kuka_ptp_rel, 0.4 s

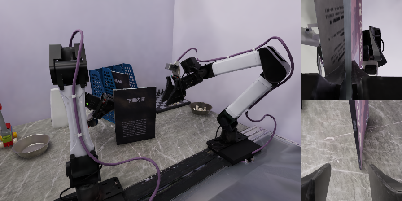R joints 19 59 36 -15 -59 -28, 193 -93 193, 10 95 -30, 99 -13 -9, 49. L joints -9 106 74 -78 59 -65, 243 100 188, -31 -82 -48, 93 -38 4, 5. Camera -449 343 506, 81 -45 -38, -49 -87 0

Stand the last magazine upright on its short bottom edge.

R: PTP_REL {A1 -0.03, A2 0.24, A3 0.24, A4 -0.55, A5 -0.12, A6 -0.28}
R: GRIP(49.7)
L: PTP_REL {A1 -0.04, A2 0.89, A3 -1.67, A4 2.58, A5 0.12, A6 0.15}
L: GRIP(0.0)
